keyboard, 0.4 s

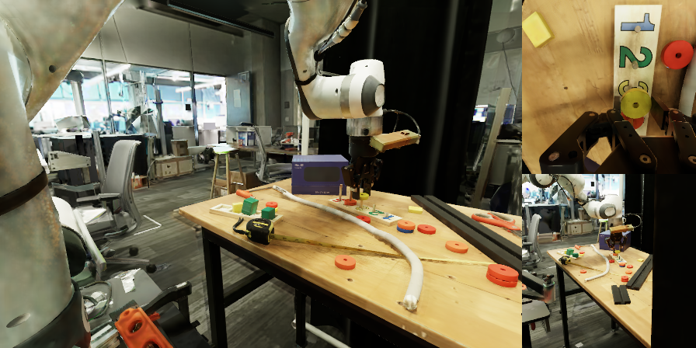R 280 212 702, 5 100 7, -88 8 -48, 36. Camera 267, 0 21 98, 100 2 0

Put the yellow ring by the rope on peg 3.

> x14
